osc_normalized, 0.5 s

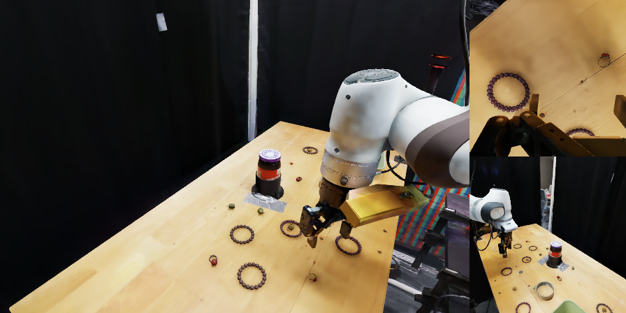R 430 251 68, 0 1 -100, 56 83 1, 80. Camera 357 658 484, 55 -67 -50, -78 -63 -1

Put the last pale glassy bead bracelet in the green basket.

[-0.065, 0.354, -0.024, 0.000, 0.000, 0.000, -0.81]
